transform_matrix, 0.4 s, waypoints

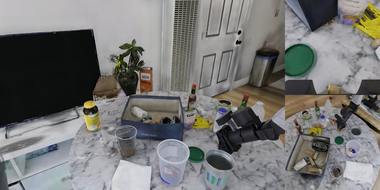R 428 -14 22, 70 -4 -71, -5 -100 1, 24. Camera 254 615 588, 66 -60 -45, -68 -73 -3
matrix: 0.712 -0.052 0.700 0.428 -0.030 -0.999 -0.044 -0.014 0.702 0.010 -0.712 0.022; gripper: 0.024

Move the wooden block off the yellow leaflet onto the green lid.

matrix: 0.714 -0.049 0.698 0.427 -0.030 -0.999 -0.040 -0.013 0.699 0.008 -0.715 0.022; gripper: 0.015
